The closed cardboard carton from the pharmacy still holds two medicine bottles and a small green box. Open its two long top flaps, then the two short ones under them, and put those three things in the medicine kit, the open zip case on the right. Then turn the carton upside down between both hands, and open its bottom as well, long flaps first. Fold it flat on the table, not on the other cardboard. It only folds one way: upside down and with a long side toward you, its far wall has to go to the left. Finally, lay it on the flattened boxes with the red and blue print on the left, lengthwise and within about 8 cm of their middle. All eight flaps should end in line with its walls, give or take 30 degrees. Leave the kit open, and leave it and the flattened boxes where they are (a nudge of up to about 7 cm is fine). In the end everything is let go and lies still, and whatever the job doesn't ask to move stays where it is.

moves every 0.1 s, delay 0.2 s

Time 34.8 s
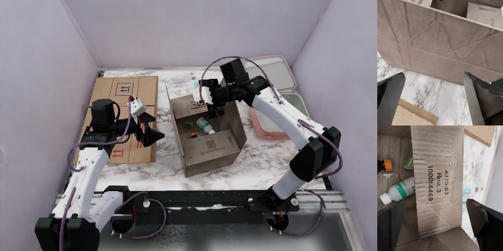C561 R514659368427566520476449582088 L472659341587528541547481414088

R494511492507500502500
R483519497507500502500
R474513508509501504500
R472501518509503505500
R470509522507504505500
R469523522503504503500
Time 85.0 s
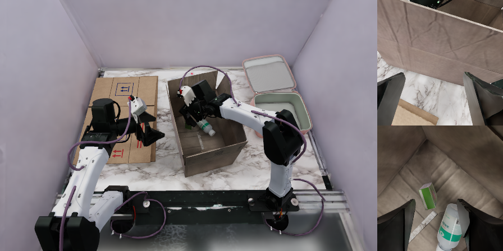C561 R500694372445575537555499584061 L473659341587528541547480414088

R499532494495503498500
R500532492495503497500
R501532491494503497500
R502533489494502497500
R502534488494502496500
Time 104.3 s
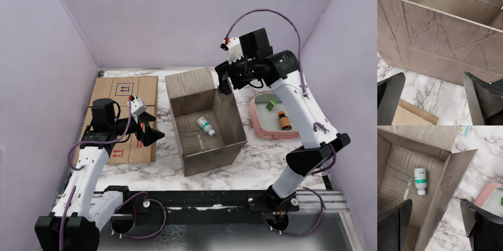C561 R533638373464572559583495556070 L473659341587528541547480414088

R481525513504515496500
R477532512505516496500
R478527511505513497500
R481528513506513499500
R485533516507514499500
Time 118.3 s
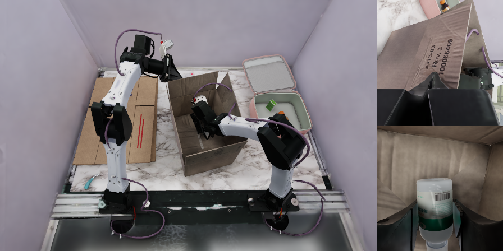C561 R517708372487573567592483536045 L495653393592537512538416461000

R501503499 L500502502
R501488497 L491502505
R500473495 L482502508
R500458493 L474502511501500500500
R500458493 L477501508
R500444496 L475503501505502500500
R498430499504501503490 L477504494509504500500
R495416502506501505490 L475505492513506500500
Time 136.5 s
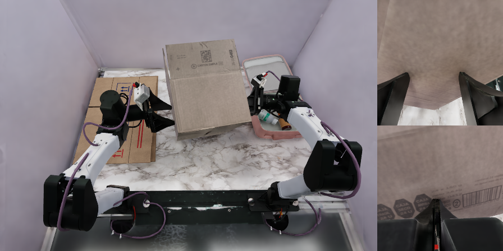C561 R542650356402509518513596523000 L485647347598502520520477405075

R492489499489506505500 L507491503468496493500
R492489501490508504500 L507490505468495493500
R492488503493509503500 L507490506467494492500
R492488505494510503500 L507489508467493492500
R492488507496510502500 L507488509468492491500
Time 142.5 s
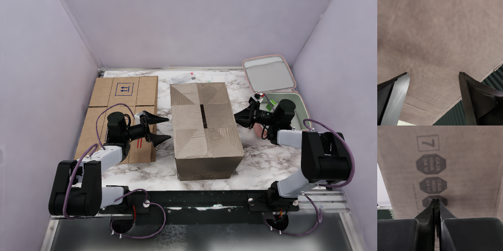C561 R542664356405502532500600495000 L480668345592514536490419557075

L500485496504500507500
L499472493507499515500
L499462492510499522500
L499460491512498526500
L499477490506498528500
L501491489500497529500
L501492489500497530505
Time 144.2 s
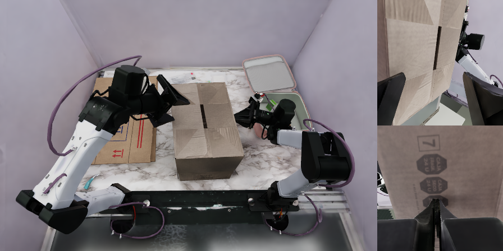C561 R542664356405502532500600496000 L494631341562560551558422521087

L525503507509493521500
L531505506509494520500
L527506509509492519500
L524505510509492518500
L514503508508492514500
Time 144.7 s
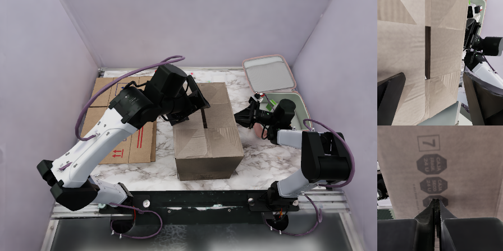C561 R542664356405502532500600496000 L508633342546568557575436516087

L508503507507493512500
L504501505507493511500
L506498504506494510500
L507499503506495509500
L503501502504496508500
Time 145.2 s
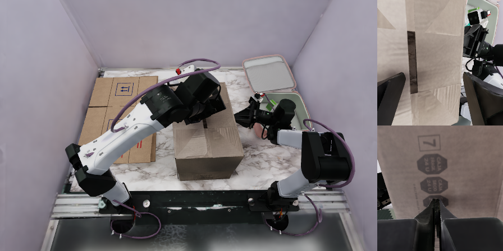C561 R542664356405502532500600496000 L518636344534570563584447513087

L499501502504496507500
L499498502504496506500
L500497502504497506500
L501498501503497506500
L500499501503497506500
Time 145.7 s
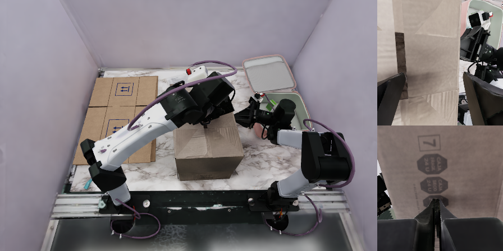C561 R542664356405502532500600496000 L523638345528569566587453512087

L496499500502497505500
L494498499502497504500
L492496499502497503500
L492495500502497502500
L493495500502497502500
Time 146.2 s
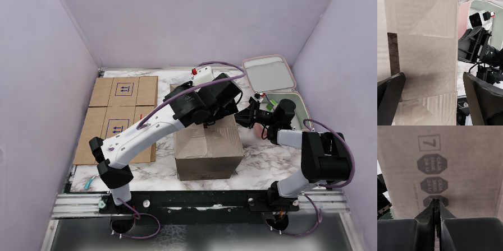C561 R542664356405502532500600496000 L525639345525570567589456512087

L493495499502498502500
L494496499502498501500
L496498499
L497499500
L497499500
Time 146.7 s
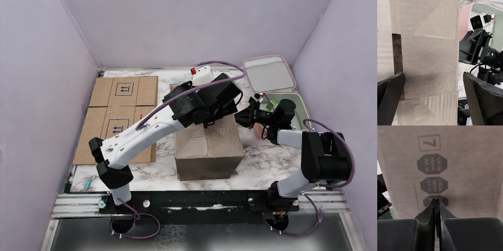C561 R542664356405502532500600496000 L524638345523569568589457513087

L498499500
hold
hold
hold
hold
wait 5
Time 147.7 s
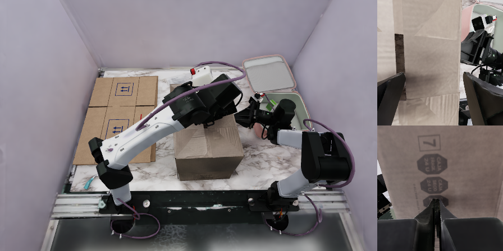C561 R542664356405502532500600496000 L523638345522569569590458514087

hold
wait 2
L501509503
L500517505501501498500
L503520508502501493500
L508514510503501487500
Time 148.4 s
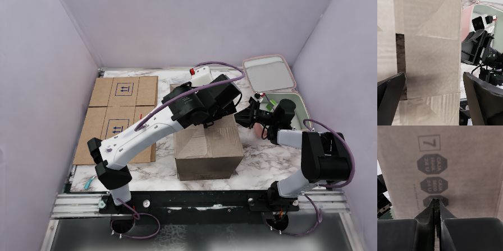C561 R542664356405502532500600496000 L523639345522569569590458514087

L508502512504501481500
L508500512503501479500
L509496511502501477500
L510494510501502475500
L512481504504502479500
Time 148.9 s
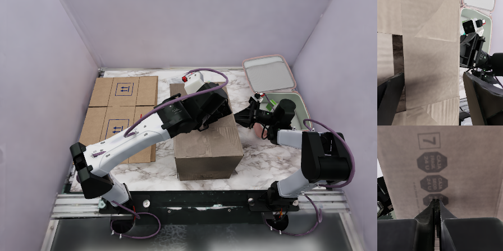C561 R542664356405502532500600496000 L523641347535560572580441511087

L515469499508503483500
L516469498508502489500
L521460498511502488500
L526452497514502487500
L529448497515502487500
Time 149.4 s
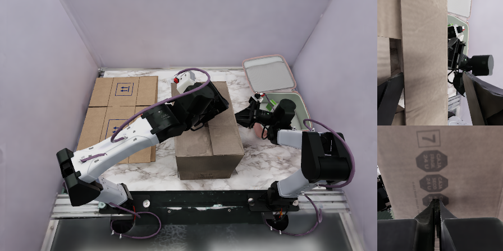C561 R542664356405502532500600496000 L523637348544550575568427509087

L537445499515502487500
L542448503514501488500
L542460505512501491500
L547474507508501495500
L549482508506500497500
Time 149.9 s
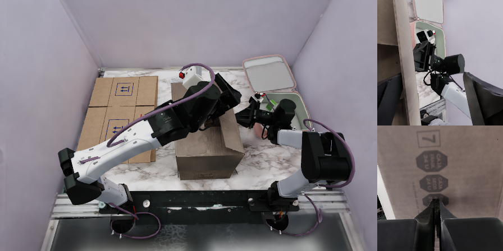C561 R542664356405502532500600496000 L532622347550533580559419497088

L542485507504500498500
R517490502501501498500 L528475504503500499500
R533479504501502495500 L514461502
R536466503502503492500 L493469503502501501500
R528461499501503490500 L477491503502503503500
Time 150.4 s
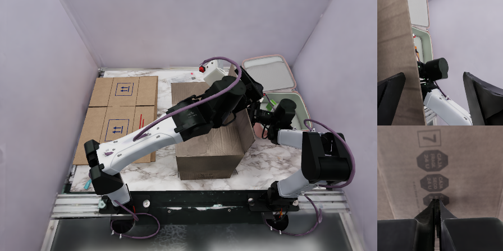C561 R542664356405502532500600496000 L545617349552528581556417493088

R515468492497501490500 L465525505500504508500
R507487490491500493500 L472523505500505507500
R507487490490501492514 L473509504503507501480
R507483490491503491508 L476503501505509499480
R507473490494504488507 L471512501505510500484
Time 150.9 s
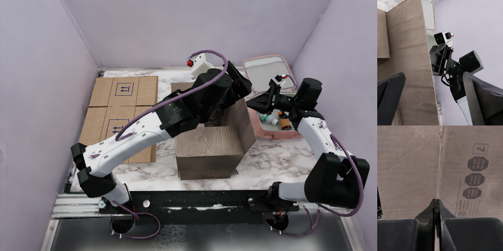C561 R554644359408508538512599508000 L535614350550530581559419493086

R505480490495503490500 L478504502506509499500
R502481488495503489514 L479502501507510498478
R499483487494504488515 L479503500507511498478
R498475488495504486512 L473511500506512500484
R498481490496503488500 L479505501506510500500
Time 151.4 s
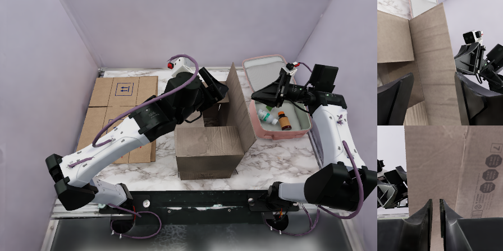C561 R556631357411517542523597510009 L523619351553529580559420489063

R492483488496503488521 L480502499507512499479
R488488488494503487521 L480503498507514499479
R485481488495503485515 L473511499506515501485
R489484491497503487500 L479506500506513500500
R486491492496504487525 L481504497507515500482
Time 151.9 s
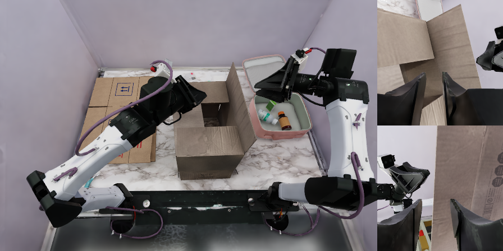C561 R554618354417528548538592512040 L510625352558527577559421483027

R481500492493505486525 L482506496507517500482
R474494490495505484518 L475511498506519501487
R481495493496505487500 L480507499506516500500
R480504495495508487523 L483507496507518500493
R476515496493510487523 L483510495507521500493
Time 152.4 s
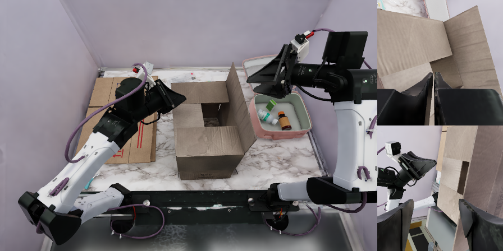C561 R545603346423537551553582521066 L493631355564526573558422477007

R465517493494510485517 L476514497507522501500
R474513498496510488500 L480509498507518501500
R479520503498513489500 L487514497509521502500
R480531508498515489500 L490521498509523502500
R472540505498514488500 L485531502510524503500
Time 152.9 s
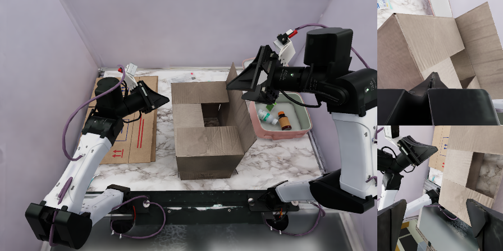C561 R532602338429546553564574522088 L481636357571524566555423468000

R478530506500512491500 L487527504508519503500
R482529511503514494500 L497527502510519503500
R484532513504514495500 L505526502513519504500
R480539509503513494500 L507532504513519504500
R482531508503510496500 L506530505511515504500
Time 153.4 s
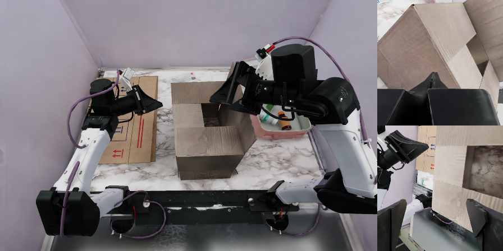C561 R523613335439555557574566515088 L475646358580523555551427455000

R485527512504510497500 L509519504509512502500
R489525513504510498500 L511506502508509501500
R490523510503508498500 L514500501507507500500
R490521508503507498500 L513501501504506500500
R492518508502507498500 L513504501502505500500
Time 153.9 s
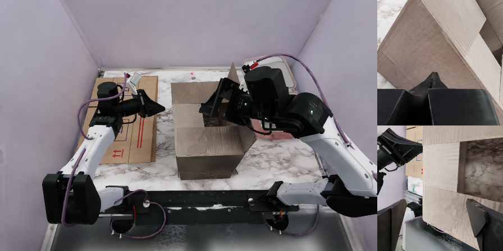C561 R518624334446557562578561512088 L476654360585522549549433445000

R493518506502506498500 L510505503501504500500
R495516506502505498500 L509506504500503500500
R495516505501505498500 L508507504
R495516505501504498500 L508506503
R495517504501504498500 L508506503
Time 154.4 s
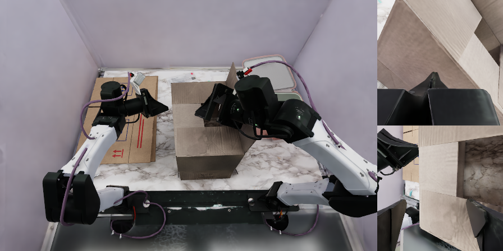C561 R515629335449556565579560510088 L479653359586520546547435441000

R496516504501504497500 L507506503
R497513504501504498500 L505506503
R498509504501503498500 L504507503
R499509505500503498500 L504507503
R500510504500503498500 L504506502
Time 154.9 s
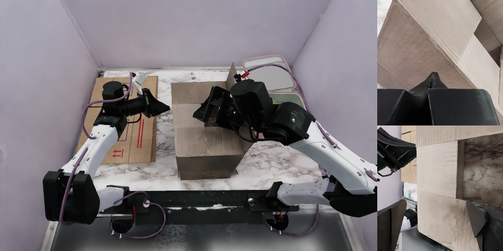C561 R514631335450556566580560510088 L481653360586520546547436440000

R500510504500503498500 L503503500
R500510503500502498500 L502499499
R499507502 L501498499
R499503501 L500498498
L500499498
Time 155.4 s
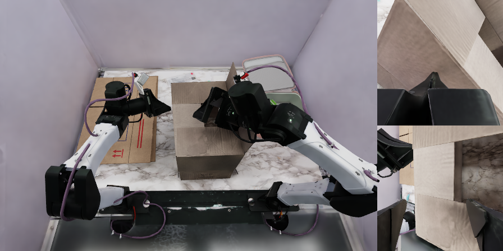C561 R514633336452556567581559508088 L481655361587521545547435441000

L500499498
L500499498
hold
hold
hold
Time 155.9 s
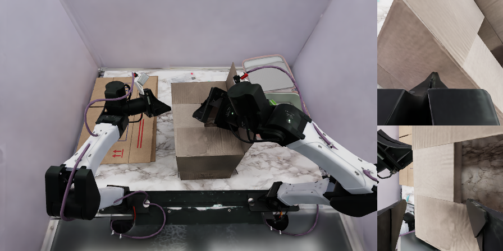C561 R514633336452556568581559508088 L482655360587521545546435440000

hold
hold
R493509510 L502499500
R487518520 L504500501
R486519521 L504500501
R483523527499500499500 L503500501
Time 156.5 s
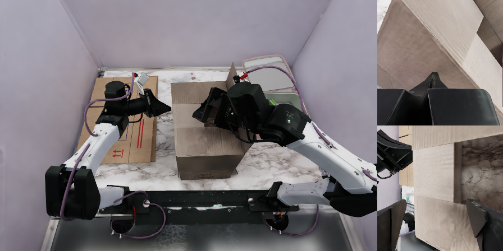C561 R514633336452556568581559508088 L482655360587520544546434440000

R481521529 L501500502
R484514525 L501500503
R482518527 L501500503
R481520528 L501500503
R484515524502498501500 L500500503
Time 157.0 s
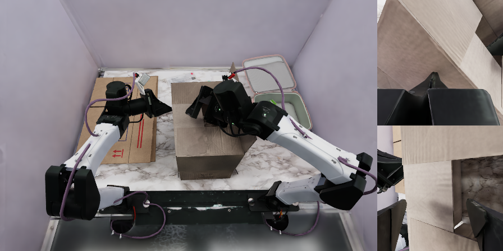C561 R508642345455558568581558505088 L483655360588520544545434440000

R480509516 L500500503
R476498506502497500500 L499500503
R481476503504498503500 L499500502
R486457501507498505500
R495455502507500505500
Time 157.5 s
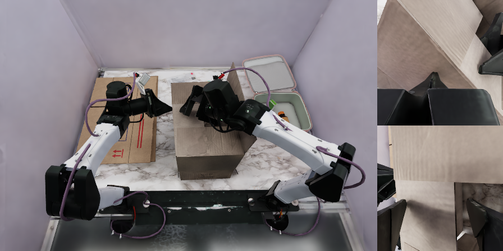C561 R501649351455559567582557505088 L483655360587520544546434440000

R500452501508501505500
R499452498508500505500
R498457497508500504500
R491454496510499505500
R485456495511500506500
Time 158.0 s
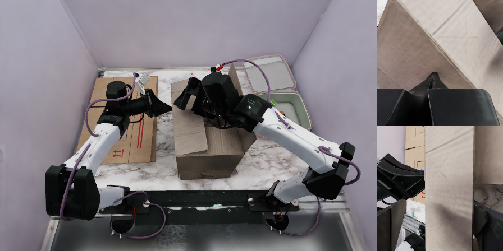C561 R497637352451551571578562510088 L483655360587520545546435440000

R482457495512500506500
R473460497512500506500
R466464499511500506500
R466469501509501505500
R462474501507501504500
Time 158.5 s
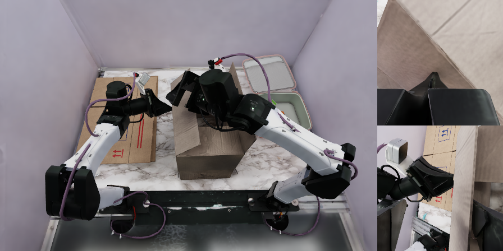C561 R491624348447540575574566517088 L483655360587520545546435440000

R460478500506501503500
R469482501504501502500
R481473501503501502500 L488501507499502500500
R494461502 L477502515498504500500
R500455502 L475502516498506500500
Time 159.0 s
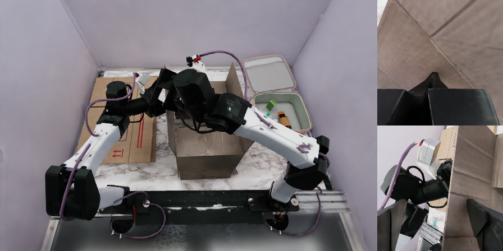C561 R475619347446533577572566522088 L483655360587521545546434440000

R508473500504498496500 L480499524499508501500
R515502500504496488500 L491496526499512501500
R518521501506493482500 L496493533499514502500
R517515501506494485500 L498497522498512502500
R521502499508492488500 L498499520498512500500
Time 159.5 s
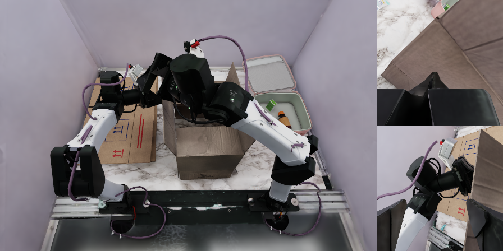C561 R473608348445529578570567525088 L475655372589522541544433440000

R524490501511491491500 L498500521497512499500
R526491501512489491500 L498496532498513497500
R521489501510491493500 L498499523498510498500
R519489502511490493500 L509501516498512496500
R517491502511489492500 L520499512500515495500
